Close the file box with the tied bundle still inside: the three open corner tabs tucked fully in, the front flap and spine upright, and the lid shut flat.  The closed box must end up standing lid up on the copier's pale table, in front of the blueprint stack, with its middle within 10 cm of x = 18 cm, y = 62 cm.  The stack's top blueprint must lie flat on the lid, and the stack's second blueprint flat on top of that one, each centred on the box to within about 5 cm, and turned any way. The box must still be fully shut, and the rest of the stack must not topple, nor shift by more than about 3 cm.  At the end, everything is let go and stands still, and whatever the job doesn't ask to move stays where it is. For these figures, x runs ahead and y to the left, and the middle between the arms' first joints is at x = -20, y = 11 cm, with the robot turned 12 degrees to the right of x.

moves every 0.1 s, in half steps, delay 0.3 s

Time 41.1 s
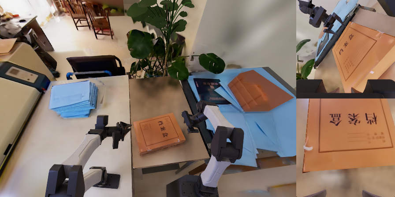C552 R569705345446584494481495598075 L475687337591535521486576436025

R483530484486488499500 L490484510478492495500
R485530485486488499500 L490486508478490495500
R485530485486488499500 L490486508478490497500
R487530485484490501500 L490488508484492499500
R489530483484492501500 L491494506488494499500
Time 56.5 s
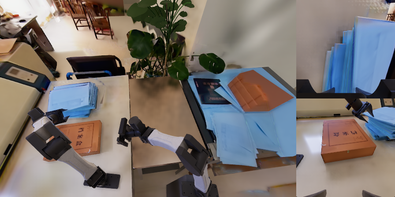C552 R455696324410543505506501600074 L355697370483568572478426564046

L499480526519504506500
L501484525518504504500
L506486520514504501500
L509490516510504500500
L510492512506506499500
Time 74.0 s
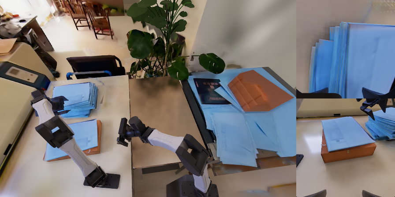C552 R455696324410543505506501600074 L355692383487585550473448581074

hold
hold
hold
hold
L498516502
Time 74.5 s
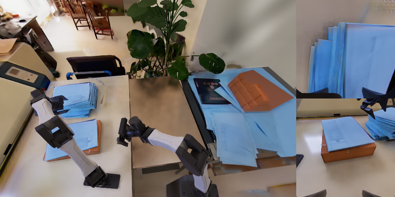C552 R455696324410543505506501600074 L354691383487585551474447581074

L495528505
L495540503
L498552502
L501554496495502495500
L503550495495502497500
L505546487491502496500
L507550477487500493500
L509544467483500494500
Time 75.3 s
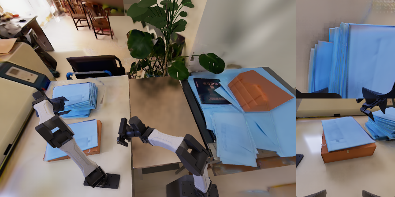C552 R455696324410543505506501600074 L354694383486584552474446580074

L509540459481502494500
L511536449481502494500
L515534440479502494500
L517536430483500494500
L515536430487500495500
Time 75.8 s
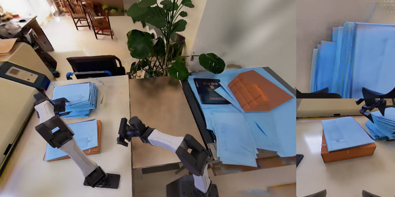C552 R455696324410543505506501600074 L355697382487586550474448582074

L514534433491500496495
L508530442492502498495
L503522456502502502488
L499506467511502506494
L497492477519502508483
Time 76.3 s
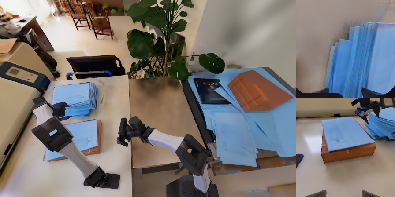C552 R455696324410543505506501600074 L359700371490588546472453584066

L493484486527502510495
L490470498529504510491
L491462504530504510505
L491460514532504511500
L493464515535504509500
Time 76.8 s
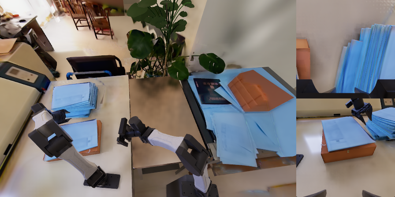C552 R455696324410543505506501600074 L360700365487584553472446579049

L491480525535504507500
L487494534534502505500
L490504529526500503500
L490508529522500501500
L492512527518500500500
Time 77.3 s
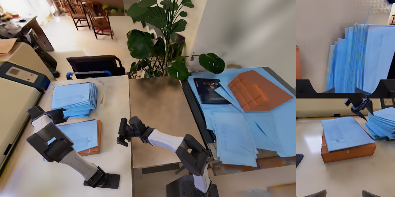C552 R455696324410543505506501600074 L358693368482571568479430568045

L492516527515500499500
L497526524513500497500
L499534516508500493500
L501544515504500491500
L503550515504500491500
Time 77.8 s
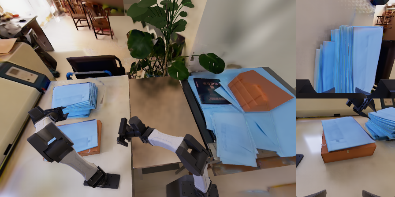C552 R455696324410543505506501600074 L356690372478560577483420558045

L505556517504500489500
L508562512501502488500
L510564510497502485500
L511562506495502485500
L513562505493502484500
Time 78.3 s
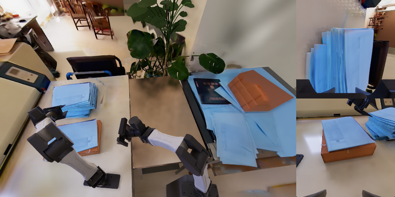C552 R455696324410543505506501600074 L354688374475554580485416552045

L513564505493502484500
L514564503491502484500
L512560502493502486500
L510542500494502491500
L505520497497500495500
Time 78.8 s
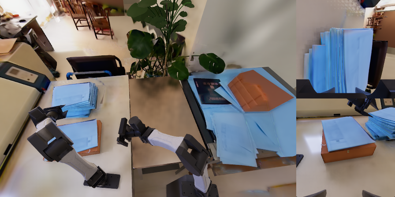C552 R455696324410543505506501600074 L354691375477554581484416552045

L500500500
L500494500
L500494500
L500494500
L500494500
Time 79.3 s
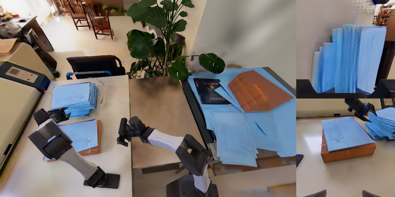C552 R455696324410543505506501600074 L356697375480558579480418554045

L500496500
L500496500
L500496500
L498496500
L498496500
L498496500
L498496500
L498496500
L498496500
L498496500
L498496500
L496488511484500497512
L493482523471500494512
L488478536457500491515
L490496539449500489507
L499540522439500481515
L508576502434498476509
L512588484436498476506
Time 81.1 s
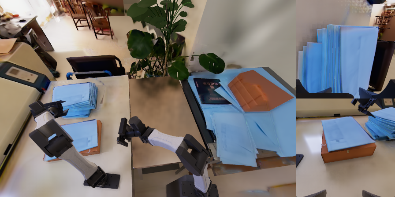C552 R455696324410543505506501600074 L353684384479562575482422560066

L515588468449498479500
L514578464462498486500
L511568466473500490500
L503554478483500494500
L501556484486502497500
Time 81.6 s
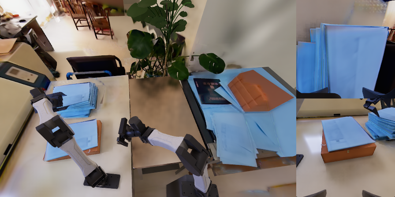C552 R455696324410543505506501600074 L353689388485580558474441576075

L501562486486502497500
L499562485488502498500
L496550491490502500500
L493542494492502500500
L490534498493502503500
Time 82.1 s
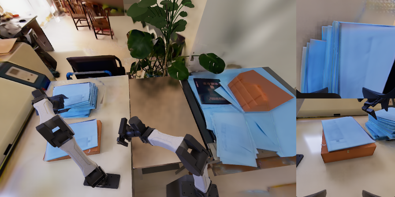C552 R455696324410543505506501600074 L354692386487583554472445579075

L490534498493502503500
L490534498493502503500
L490534498493502503500
L490530498
L492520498
L494504501
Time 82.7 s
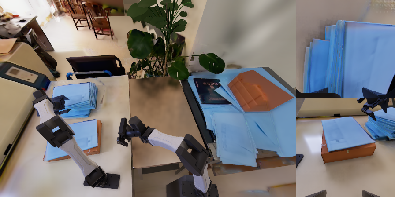C552 R455696324410543505506501600074 L354695385488584552472447580075

L494504501
L494506501
L496506501
L496508501
L496506501
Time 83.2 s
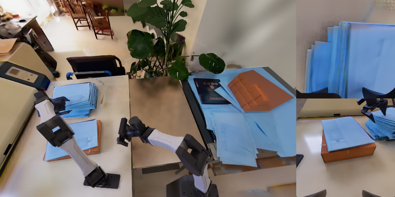C552 R455696324410543505506501600074 L354697385488585552474447581075

L496520499
L496524499
L498526500
L503530495
L507532487495500495500
L510534482493500494500
L511534476491500494500
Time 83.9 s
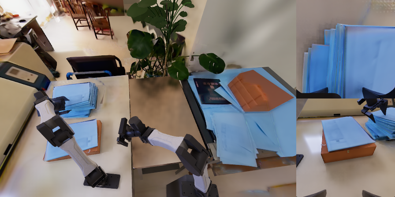C552 R455696324410543505506501600074 L353697386486584553475445580075

L514534472489498494500
L515534466485498493500
L516534461483498492500
L517534457481498492500
L520536453479498492500
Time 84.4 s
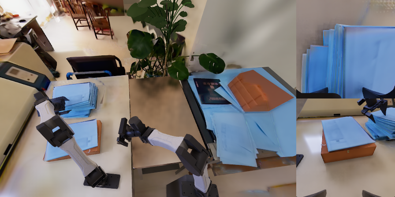C552 R455696324410543505506501600074 L352698387486583554476444579075

L523536448477498491500
L524536444475498491500
L525538438473498490500
L528538434472498488500
L529540428470498488500
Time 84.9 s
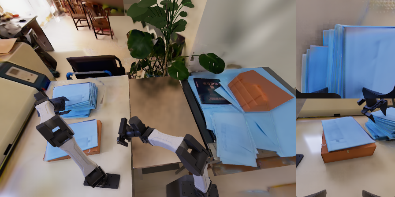C552 R455696324410543505506501600074 L352698386486582555476443579075

L530540425468498487500
L531542419466498487500
L532544415464498486500
L533544411464498484500
L536546407462498484500
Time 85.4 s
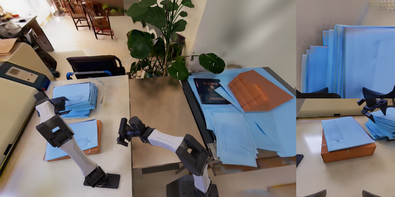C552 R455696324410543505506501600074 L352698386485582555477443579075

L536548405461498482500
L537548403461498482500
L537548403461498482500
L537548400459496481500
L539550400459496481500
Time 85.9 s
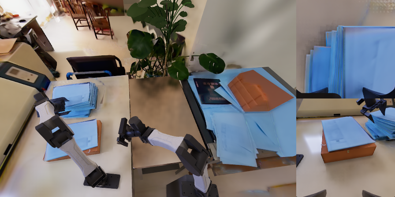C552 R455696324410543505506501600074 L352698385484583554478444580075

L540550398457496481500
L541552394457496481500
L543552394457498479500
L543554393455498478500
L545554393455498478500
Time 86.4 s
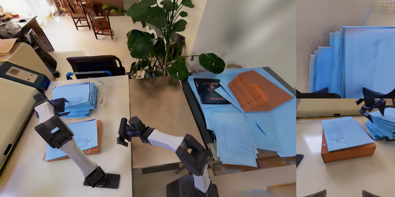C552 R455696324410543505506501600074 L352698383484584552478445581075

L545554391455496478500
L546556387455496478500
L548558387458496477500
L548558389460498477500
L549560394460498477500
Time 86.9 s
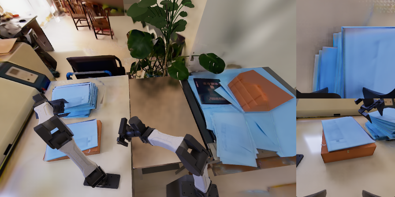C552 R455696324410543505506501600074 L353698380483585551477447582075

L548560398462500478500
L548562398462500478500
L550562396462500478500
L550560400462500478500
L549560404462500478500
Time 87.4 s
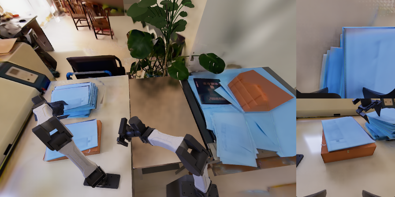C552 R455696324410543505506501600074 L353699376483585549477448582075

L549560410462500476500
L549560410462500476500
L500500500500500500500
hold
L503502495
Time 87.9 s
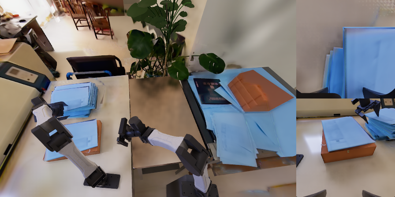C552 R455696324410543505506501600074 L353699375482585549477448582075

L503504495
L503504495
L504506493
L504506493
L504506493
L503506495
L503506495
L503506495
L503506495
L503504495
L503504495
L503506495
L503504495
L503504495
L503504495
L503504495
L503504495
L503504495
L503504495
L503504495
L503504495
L503504495
L503504496
L503504496
L503504496
L503504496
L516488501508500493492
L529474508517502487492
L527476508528502492488
L526478503534504495495
L523476509540506502487
L518480512542508507500
L515476517545508511490
L516480513541508511500
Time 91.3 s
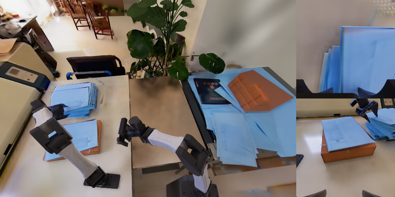C552 R455696324410543505506501600074 L354699374483579559473439574059

L515478515538508512494
L516482510531510509500
L516480510523508507500
L517478508515508505500
L517478508509508504500
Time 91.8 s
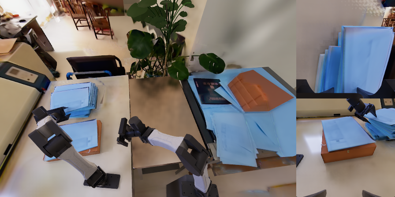C552 R455696324410543505506501600074 L354699375479563575476423559049

L517478508507508504500
L517478508507508504500
L517478508507508504500
L517478506507508504500
L517478506507508504500
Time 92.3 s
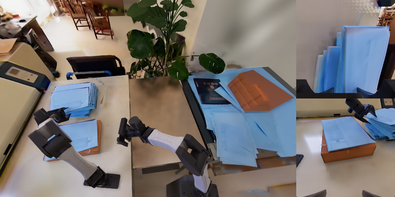C552 R455696324410543505506501600074 L354699376479560577477420556049

L514468511511508506500
L511456515514510509500
L508444520518510512500
L505434524521510515500
L502424529525512517500
L499414533527512518500
L498404540530514521500
L498396547534514523500
L498396547534514523500
L497396544534514523500
L495398542532512523500
L495398542532512523500
L495400542532512523500
L495400542532512523500
L494404540530512523500
L495414534526508520500
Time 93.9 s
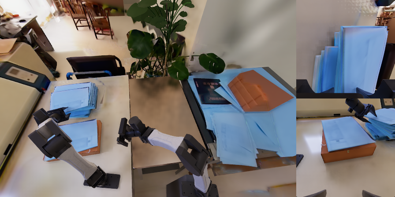C552 R455696324410543505506501600074 L354698376480559578478419555048

L495432522521506517500
L497448514516502513500
L496456509512502513500
L497464505508500510500
L499480504505500505500
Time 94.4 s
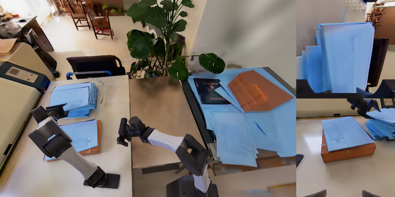C552 R455696324410543505506501600074 L353691380480550584485413548048

hold
L500510498
L501514496
L501514496
L501514496
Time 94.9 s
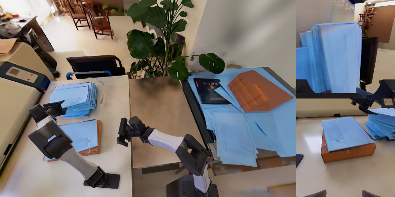C552 R455696324410543505506501600074 L353685382478544587490410543048

L501514496
L501514496
L501514496
L501514496
L500514498
L500514498
L501514496
L503526496500496490486
L505538495503494484486
L506546493505494487482
L501546494508496493491
L496540497510498500480
L492538500512500502500
L492536500512500502493
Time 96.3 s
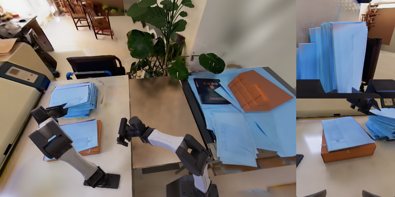C552 R455696324410543505506501600074 L355690380479546586482411543012

L494536501509500504500
L496536491505500503500
L497534485
L499534475
L501534467
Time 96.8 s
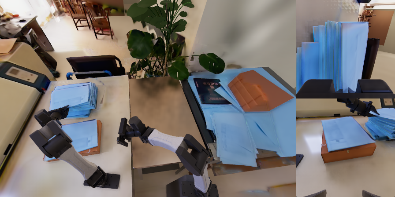C552 R455696324410543505506501600074 L355692380478539589482408536009

L502534464
L502530464
L501522467495500505500
L500518471495500505500
L498518481489500504512
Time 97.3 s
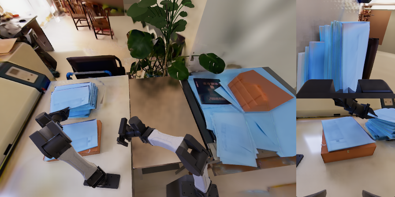C552 R455696324410543505506501600074 L356694377479538590482408534009

L497522487483500503512
L496522489483500503510
L491518492477500501512
L489520494469498500513
L487520495464498498521
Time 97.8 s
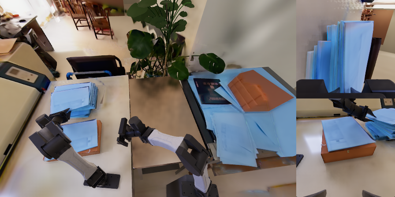C552 R455696324410543505506501600074 L357697376480540589481409537022

L488516499464498498511
L494516499471498500508
L499522494478498499500
L501528488484498499500
L496524489487498501500
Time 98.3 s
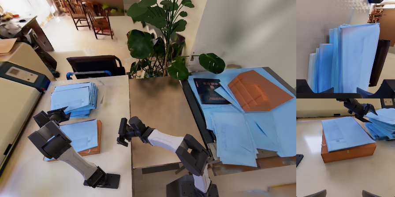C552 R455696324410543505506501600074 L355696377481551584480415548049

L493516492489498504500
L491514492491498504500
L493510494493498505500
L492506498
L494504499
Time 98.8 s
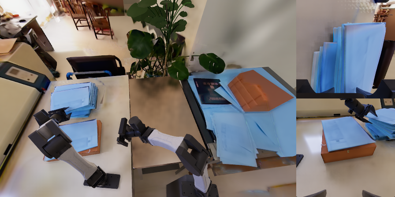C552 R455696324410543505506501600074 L356699376482557580478418553047

L496504499
L498504500
L498504500
L498504500
hold
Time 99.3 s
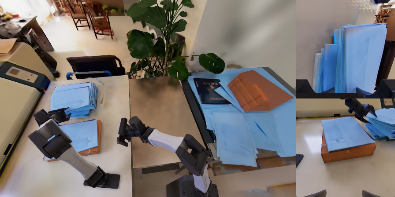C552 R455696324410543505506501600074 L355699376481557580480418554047

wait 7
L500496502
L499490506
L499488516
L499488524502502498500
L502488531504504499500
L503494533505504497500
L505500524507504497493
L507502514511502496493
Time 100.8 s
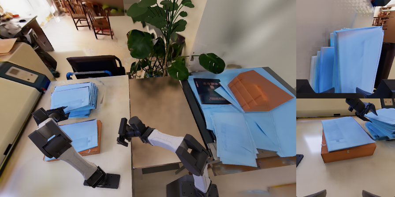C552 R455696324410543505506501600074 L353696378478557579481418554047

L506496509517502497485
L506490509526502501493
L509486508532502503480
L513480507538504504486
L515466507542508507480
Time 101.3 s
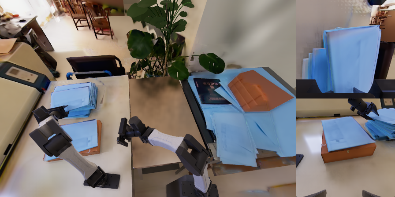C552 R455696324410543505506501600074 L352696380477554581482416551029

L520468504537508510487
L524462503533510507484
L526452501529512506487
L528446502522512505488
L531444498516514503490
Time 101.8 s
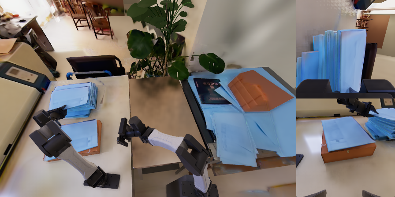C552 R455696324410543505506501600074 L350691381472535589484407532013

L533426487512514502491
L537402477512514502492
L543386460512514502492
L548386445510514500494
L543422452506514499500
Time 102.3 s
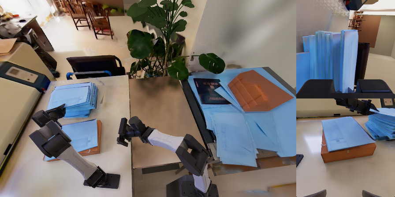C552 R455696324410543505506501600074 L350686381471529591486405526007

L536450467506512499500
L528460483508512502500
L529456490511512504500
L526448491513512507498
L526448491513512507498
